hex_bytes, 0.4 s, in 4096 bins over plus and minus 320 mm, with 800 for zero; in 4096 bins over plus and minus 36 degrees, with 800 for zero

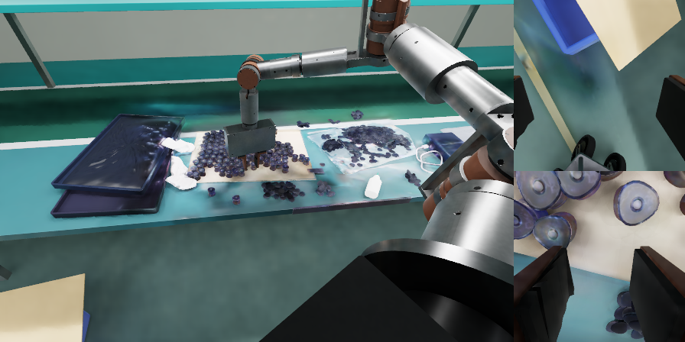R -17 527 597, 1 100 0, 95 -1 32, 31. L -658 617 50, -15 97 18, 24 -15 96, 72. Base. Head -35 43. Camera 582, 0 68 73, 100 0 0

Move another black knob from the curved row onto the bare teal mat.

80ABCB81780A80976193D80080080080080080000A8008007FA800800
